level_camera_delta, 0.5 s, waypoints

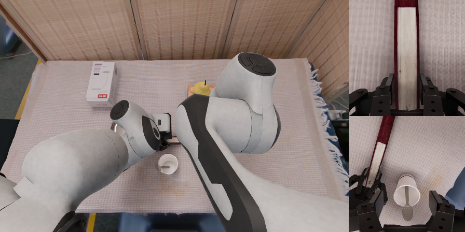R 69 615 204, -21 97 -9, 38 0 -92, 55. L -47 848 270, 38 93 1, 4 0 -100, 27. Camera 873, -2 91 41, 100 2 0

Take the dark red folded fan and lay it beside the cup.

R500500500500500500501 L499418493500492501473
